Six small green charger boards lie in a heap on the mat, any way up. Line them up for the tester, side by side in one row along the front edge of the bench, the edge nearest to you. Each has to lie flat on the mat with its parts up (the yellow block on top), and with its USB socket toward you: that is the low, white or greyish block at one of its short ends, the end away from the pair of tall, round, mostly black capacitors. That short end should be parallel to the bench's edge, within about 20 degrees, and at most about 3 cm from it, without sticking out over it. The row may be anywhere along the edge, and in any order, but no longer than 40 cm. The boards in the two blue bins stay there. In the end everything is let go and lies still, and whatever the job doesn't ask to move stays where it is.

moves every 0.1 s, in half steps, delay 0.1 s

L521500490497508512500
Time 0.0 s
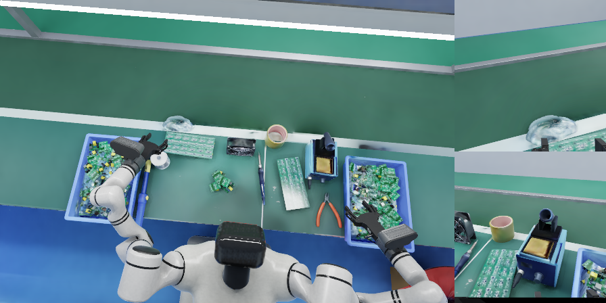C572 R616749282477559577596501528062e594729203 L435750346527559576594502465062e429738249

L544500478496516524500
L568498470492532545500
L577502463487542559500
L573496463488554563500e457450582
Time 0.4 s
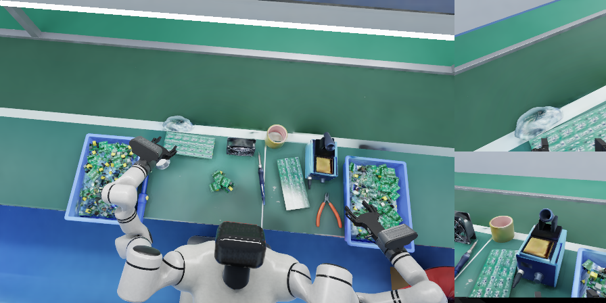C572 R616749282477559577596501528062e594729203 L447751340524569568583521448062e428735254

L565496464484558564500e461432602
L559496463484562562500
L563498462483566558500
L564508454478568550500
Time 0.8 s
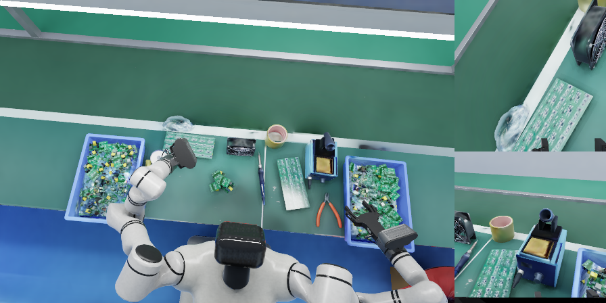C572 R616749282477559577596501528062e594729203 L462752331515586548536541416062e425723273

L566512452476570546500e529420580
L569520444476570540500e532426567
L569518446477568532500
L560518452480550522500
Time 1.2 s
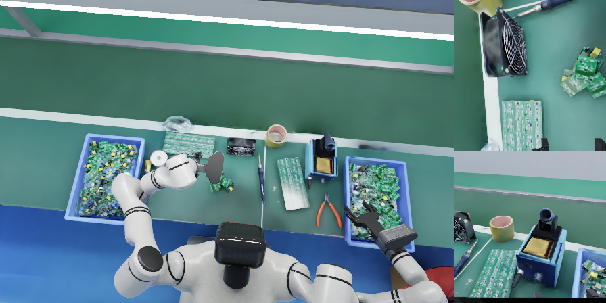C572 R616749282477559577596501528062e594729203 L476757319504596526477526406062e432710289

L551516461485532511500
L526510478492516505500e511478513
L511502491e495480509
L498496504
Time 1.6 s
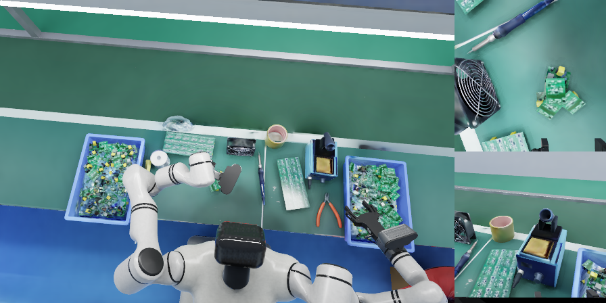C572 R616749282477559577596501528062e594729203 L484760312501599516456515411062e440706293

hold
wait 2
L520520498498500498500
L538540495493498495500
L552570493487498491500e507520491
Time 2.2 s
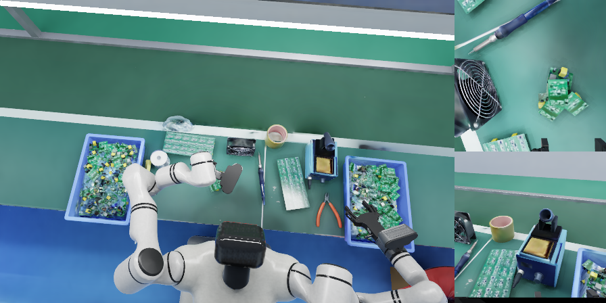C572 R616749282477559577596501528062e594729203 L486762313502599516457515411062e440706293

L554594493483498489500e507530485
L534574497491498493500
L514552499
L506536501
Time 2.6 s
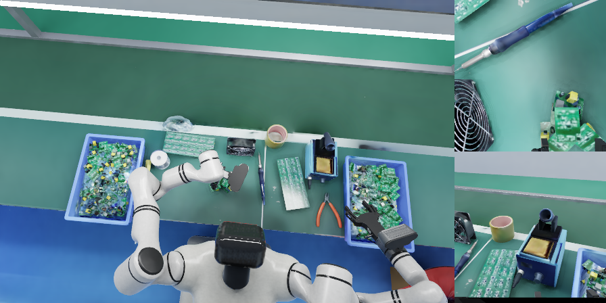C572 R616749282477559577596501528062e594729203 L494777312506599509458511410062e441711290

L504528500
L502516498
L500506498
hold
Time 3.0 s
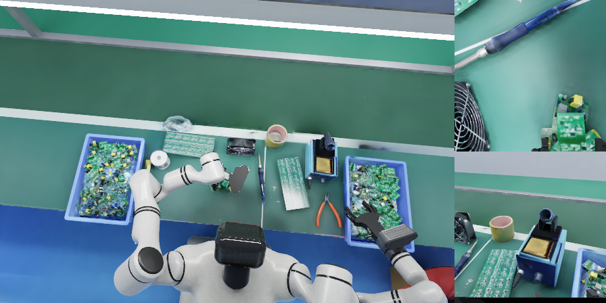C572 R616749282477559577596501528062e594729203 L495782312507599509459511410062e442713289

hold
L500502500498500500460
L500502500498500500460
L502500500500500498460
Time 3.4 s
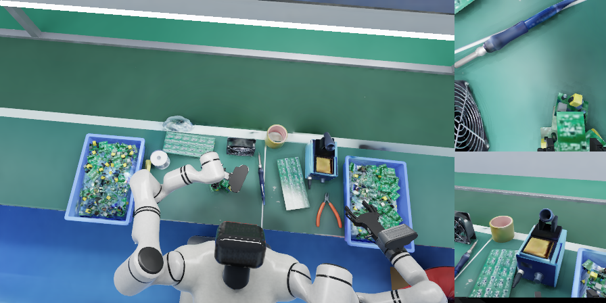C572 R616749282477559577596501528062e594729203 L495782312506599508459510410042e442713289

L502498500500500498466
L500500500500500500466
L498500500500500500466
hold
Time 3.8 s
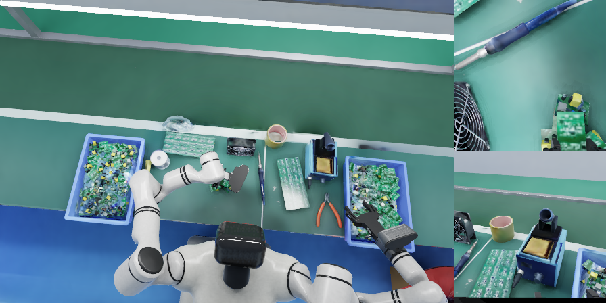C572 R616749282477559577596501528062e594729203 L495782312507599508459510410035e441713289

R482500500500500504500 L500472500500496498490
R464502499501498508500 L500444500498494496490
R431504496500496520500 L502442498490462483490
R405506495499494528500 L503452492481428468490
R393506494497492534500e462510481 L499466486473422466490
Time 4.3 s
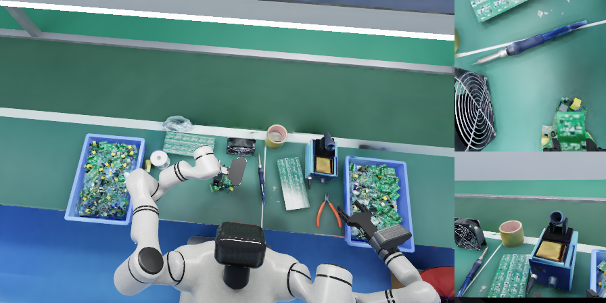C572 R607749282471556577595510528062e590731203 L496772312516599505481508402035e439712289

R391504494496492541500e466506479 L498472482467422467490
R403500497496492543500 L500474482461424467490
R403500499494490545500 L502478480457428470490
R397502495492488545500 L506480477451428472490
